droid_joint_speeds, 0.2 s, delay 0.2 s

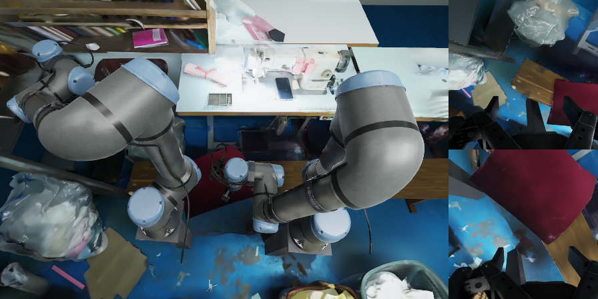R joints 0 -98 -150 -22 82 24, 169 14 17, 14 0 -99, 90 -42 12, 88. L joints -35 -93 -113 -64 90 24, 378 605 211, 0 0 -100, 50 -86 0, 88. Camera -165 38 1011, 46 2 -89, 8 -100 1

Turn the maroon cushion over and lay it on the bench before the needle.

[0.49, -0.78, 0.32, -0.30, -0.46, 0.56, 0.00, 0.00, 0.00, 0.00, 0.00, 0.00, 0.00, 0.00]
